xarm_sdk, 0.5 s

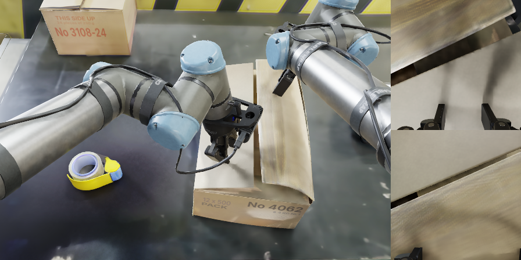R 645 -276 189, 3 23 -97, 88 -47 -8, 87. L 420 -113 198, -4 -28 -96, -87 48 -10, 45. Camera 3 0 855, 59 -4 -80, -2 -100 3
right.set_servo_cartesian([645.2, -276.2, 189.1, -175.2, -12.7, 60.5])
right.set_gripper_position(848)
left.set_servo_cartesian([420.2, -112.7, 198.1, -174.0, -15.2, -120.7])
left.set_gripper_position(432)

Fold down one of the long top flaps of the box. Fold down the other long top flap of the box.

right.set_servo_cartesian([645.1, -273.4, 182.2, -174.8, -11.7, 58.8])
left.set_servo_cartesian([419.9, -116.6, 191.5, -173.7, -14.5, -121.9])
left.set_gripper_position(435)
